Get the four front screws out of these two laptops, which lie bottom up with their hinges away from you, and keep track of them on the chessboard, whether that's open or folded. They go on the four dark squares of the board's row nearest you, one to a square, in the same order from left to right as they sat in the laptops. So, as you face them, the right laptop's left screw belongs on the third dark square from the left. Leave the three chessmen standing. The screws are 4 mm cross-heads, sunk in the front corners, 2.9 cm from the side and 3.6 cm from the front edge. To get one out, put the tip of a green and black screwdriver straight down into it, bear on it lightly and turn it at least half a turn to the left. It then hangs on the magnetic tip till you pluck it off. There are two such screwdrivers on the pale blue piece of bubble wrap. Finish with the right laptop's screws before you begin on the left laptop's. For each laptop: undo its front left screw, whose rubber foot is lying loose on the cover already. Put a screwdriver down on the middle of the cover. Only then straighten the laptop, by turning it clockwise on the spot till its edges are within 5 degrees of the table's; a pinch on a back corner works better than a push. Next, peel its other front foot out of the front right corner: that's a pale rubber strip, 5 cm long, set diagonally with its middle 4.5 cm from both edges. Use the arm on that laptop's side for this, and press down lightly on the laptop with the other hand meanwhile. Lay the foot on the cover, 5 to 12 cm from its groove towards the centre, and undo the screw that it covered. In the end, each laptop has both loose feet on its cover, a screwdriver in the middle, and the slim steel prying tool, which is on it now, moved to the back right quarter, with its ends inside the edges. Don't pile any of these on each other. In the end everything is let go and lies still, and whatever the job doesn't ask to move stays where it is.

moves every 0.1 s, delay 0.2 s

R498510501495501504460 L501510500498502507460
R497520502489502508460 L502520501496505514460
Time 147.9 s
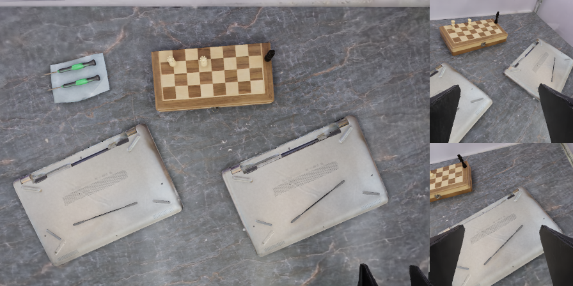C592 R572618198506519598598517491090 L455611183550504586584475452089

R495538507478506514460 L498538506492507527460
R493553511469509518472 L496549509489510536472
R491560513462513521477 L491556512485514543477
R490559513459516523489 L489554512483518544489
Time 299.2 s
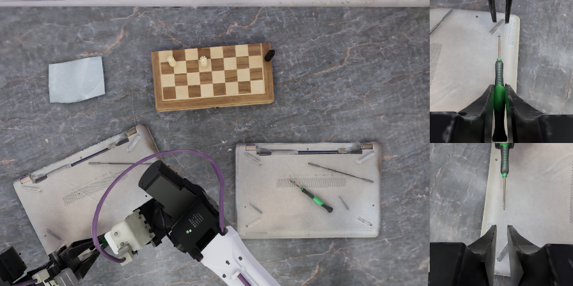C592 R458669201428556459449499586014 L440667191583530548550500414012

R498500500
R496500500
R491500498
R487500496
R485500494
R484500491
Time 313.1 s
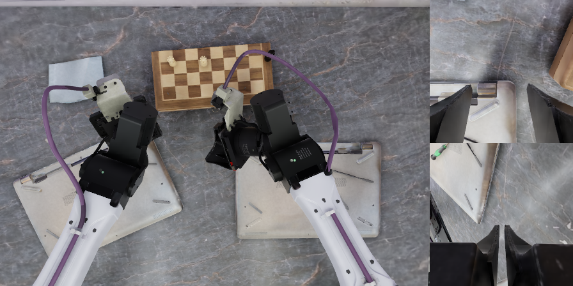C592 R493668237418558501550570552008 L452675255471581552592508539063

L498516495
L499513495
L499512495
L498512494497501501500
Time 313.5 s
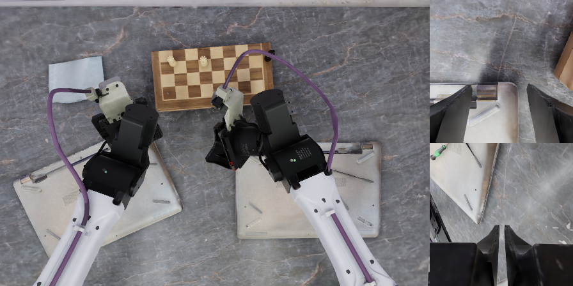C592 R493668237418558501550569552008 L452677255471580552592507539063

L498512494497501501500
L498511494497501501500
L499508496
L500504498
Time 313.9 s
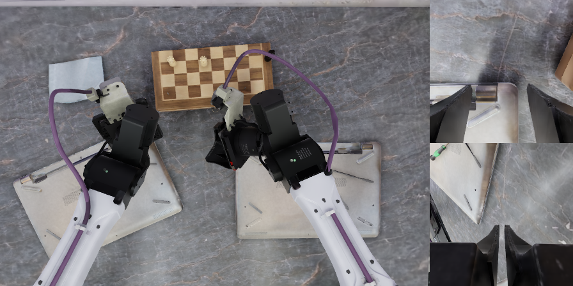C592 R493668237419558501550569552008 L452679254471581551592508539063

hold
hold
hold
hold
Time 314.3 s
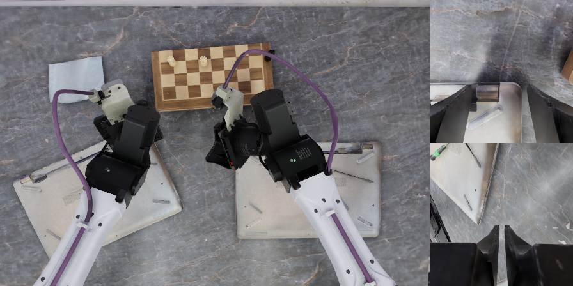C592 R493668237419558501550569552008 L452681253471581550592509539063

L500499500500500499460
L500499500500500500460
L500499500500500500460
L500499500500500499460
L500499500500500499460
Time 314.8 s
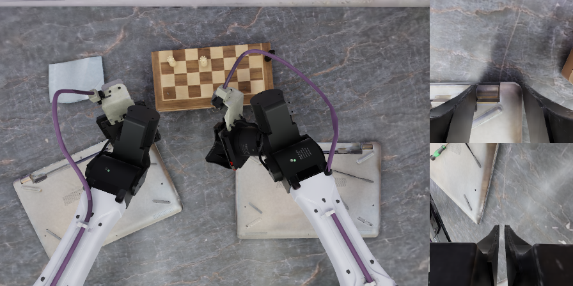C592 R493668237419558501550569552008 L452681253471581550592509538052

L505499499500504499490
L510499497501507499490
L514499495501510499490
L517498492500512500490
L520499490499514500490
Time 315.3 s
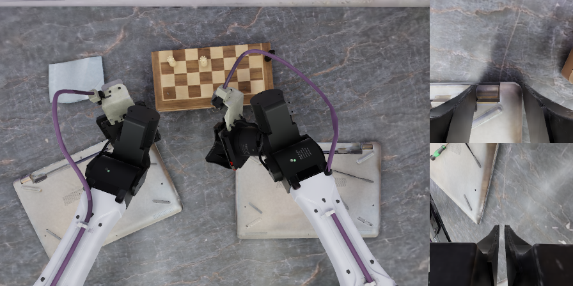C592 R493668237419558501550569552008 L452681253471581551592509538052

L523499487498517500490
L527499484498519499490
L529499481497521500490
L529499480496521499490
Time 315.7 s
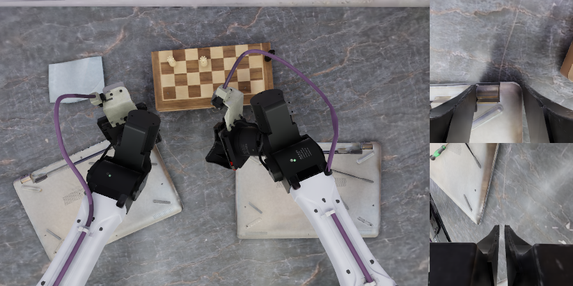C592 R493668237419558501550569552008 L453681253472579555593508536052

L527499481495520500490
L524499482495519500490
L521499482495518500490
L520500480495518500490
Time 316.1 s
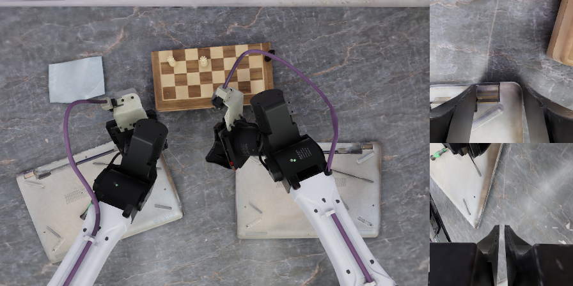C592 R493668237419558501550569552008 L456681251476579557595508529052

L519500479494517501490
L518500480494516501490
L515500482494514501490
L513500483494513501490
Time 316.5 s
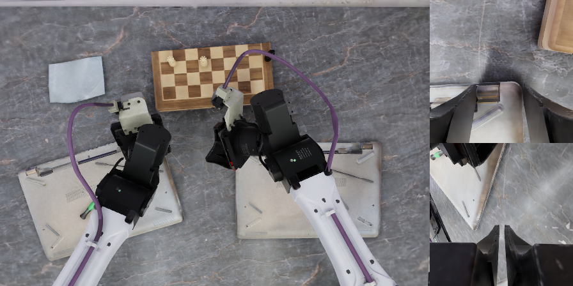C592 R493668237419558501550569552008 L459680250480578559597507524052

L512500484494513501490
L512500484494513501490
L512500484494513501490
L511500485494512501490
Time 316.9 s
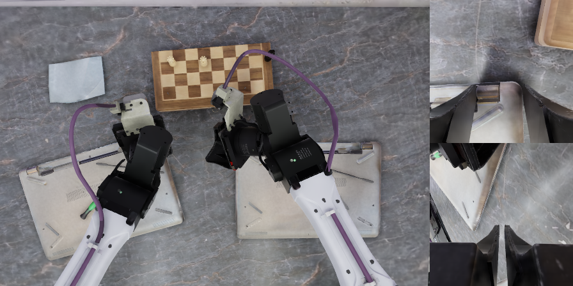C592 R493668237419558501550569552008 L459680249481578559597507522052

L506500489495509502490
L500500500500500500490
hold
hold
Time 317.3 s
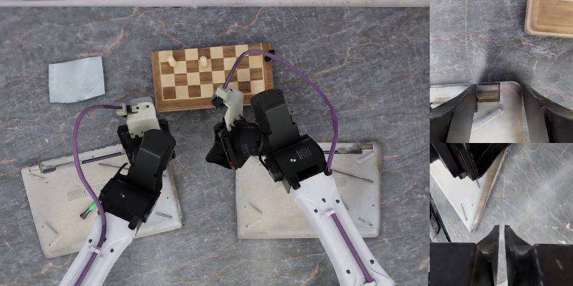C592 R493668237419558501550569552008 L462680247485580559598507517052

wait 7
L501500498500501500490
L504500496500503500490
L504500496500503500490
L506500494500505500490
L507500492500506500490
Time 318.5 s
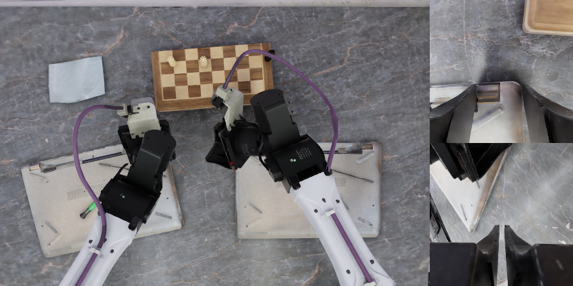C592 R493668237419558501550569552008 L462680247485580559599507516052

L507500493500506500490
L506500494499505500490
L504500497499504501490
L503500498499503501490
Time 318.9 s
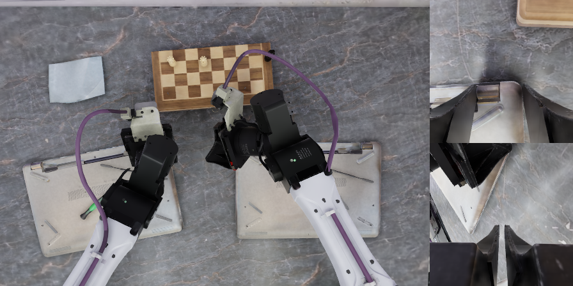C592 R493668237419558501550569552008 L464680245487579560599506513051

L503500498499503501490
L503500498499503501490
L502500498499503500490
L503500498499503500490
L502500498499503501490
L502500498
L501500498
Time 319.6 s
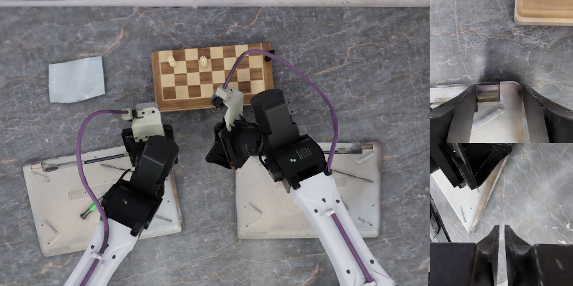C592 R493668237419558501550569552008 L464680245488579560599506512051

L500500499
hold
hold
hold
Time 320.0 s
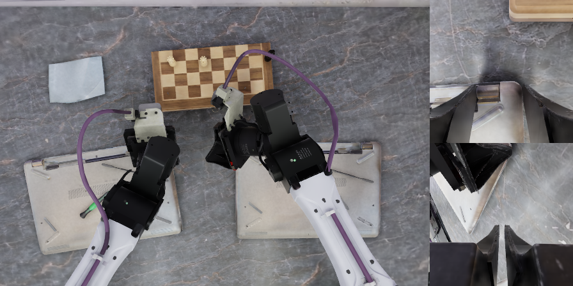C592 R493668237419558501550569552008 L465680245489580560599507510051

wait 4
L502500498500502500490
L507500495500505500490
L510500492500507500490
L512500489501509500490
L509500492501507500490
L507500493501505500490
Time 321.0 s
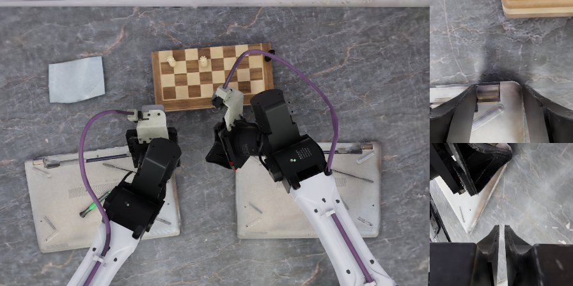C592 R493668237419558501550569552008 L466680244491580560600507506052

L505500496501504500490
L505500496501504500490
L506500494501504500490
L506500493501504500490
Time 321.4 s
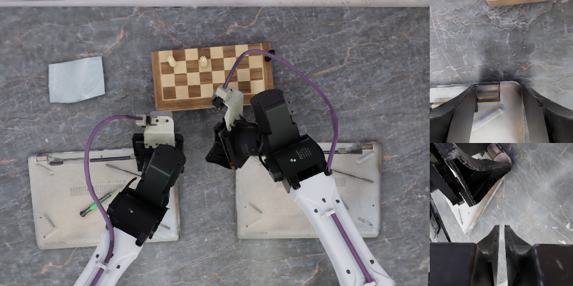C592 R493668237419558501550569552008 L469680241495580560600507500051

L506501492501504500490
L504501495
L501501498
hold
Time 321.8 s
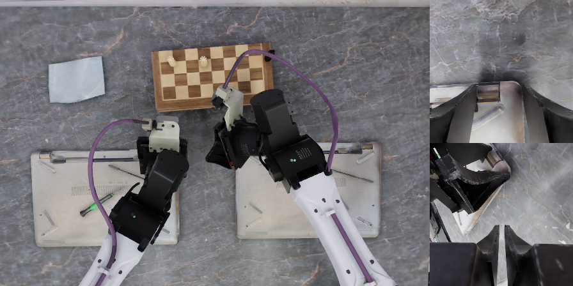C592 R493668237419558501550569552008 L471680239498580560600507495052

hold
hold
R500500501500500500492 L499500501501499500516
R500500500500500500492 L499500501501499500516
L499500501501499500516
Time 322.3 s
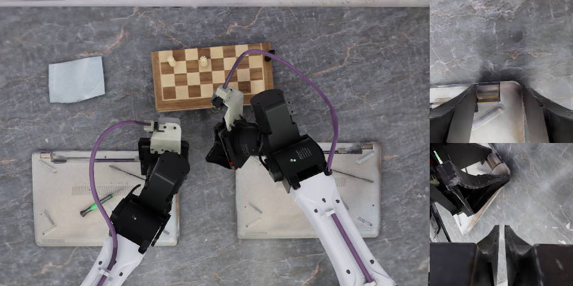C592 R493668237419558501550569552004 L471680238499580560600507494052

L499497506502494497500
L496497507502491496500
L497497507502491496500
L498497507502492496500
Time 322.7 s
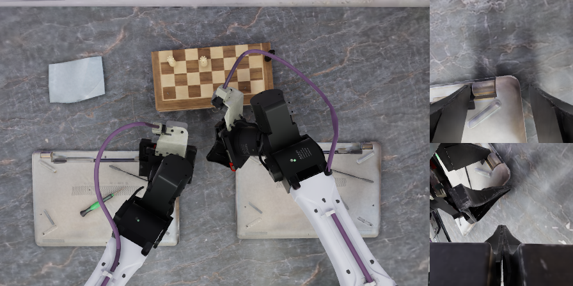C592 R493668237419558501550569552000 L472681237500581559599510486066

L498495504501493497500
L498494502500495498500
L497487501500496499500
L497481500499497499500
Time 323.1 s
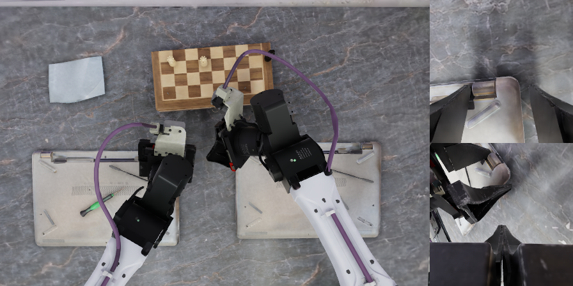C592 R493668237419558501550569552000 L472681237499581559599509490067

R498500498499499500500 L495472499499495499500
R496501496498498500500 L494463501501494499500
R482502489497494500500 L486455496502485495500
R468503483497490500500 L476452491502478493500
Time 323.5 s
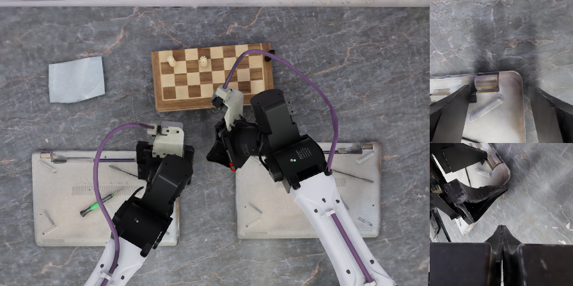C592 R493668237419558501550569552000 L471680235497583556599509492067

R446506477498484500500 L468457476498466489500
R430514471498479500500 L464465462493458486500
R436524472498481500500 L472482445485454483500
R448529476498484499500 L480497432477453481500
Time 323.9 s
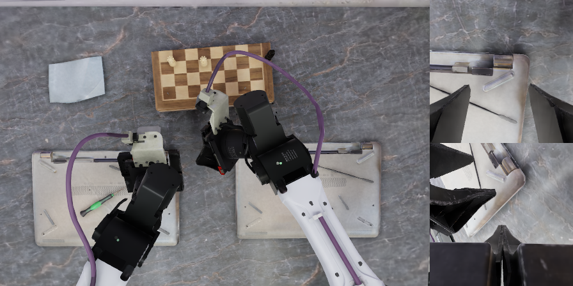C592 R481666233419558494544569558000 L465667229492584554599498516067

R473525484497490499500 L492508425471453480500
R487518494499495500500 L501512423468454480500
R498512499 L506513427469456484500
R499508499 L508513431471458487500
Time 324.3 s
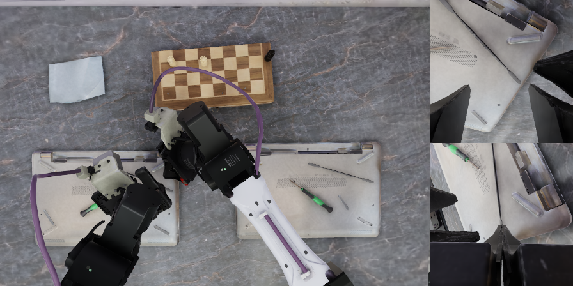C592 R468673225421559482537569563000 L462667211491594531581489557067

R499508499 L507513445477467491500
R499508499 L506514457483476494500
R499508499 L504510472490487497500
R500508499 L502507483494494499500
